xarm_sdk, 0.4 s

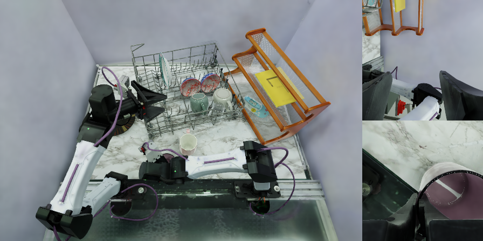R 73 136 101, 50 42 -76, 64 -76 0, 6. L 223 105 384, 56 -81 -18, 11 -14 98, 65. Camera -166 47 948, 49 -1 -87, -1 -100 1
right.set_servo_cartesian([72.8, 136.4, 101.0, -179.8, -40.5, 40.0])
right.set_gripper_position(56)
left.set_servo_cartesian([223.2, 104.8, 383.7, 100.1, 0.6, 34.7])
left.set_gripper_position(607)

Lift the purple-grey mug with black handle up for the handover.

right.set_servo_cartesian([82.5, 89.9, 252.0, -136.2, -54.2, 4.1])
right.set_gripper_position(0)
left.set_servo_cartesian([188.5, 107.6, 374.3, 97.2, 7.5, 31.5])
left.set_gripper_position(617)
